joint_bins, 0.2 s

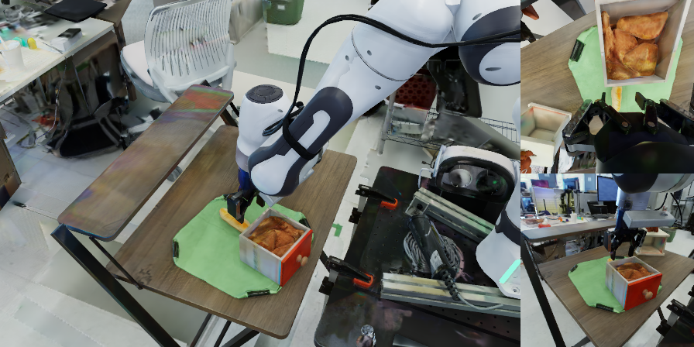R joints 45 32 -29 -125 29 157 10, 566 119 79, 12 -3 -99, 28 96 0, 69. Camera 204 800 874, 33 -67 -66, -90 -44 0

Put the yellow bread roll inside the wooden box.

123 137 134 132 135 133 123 198
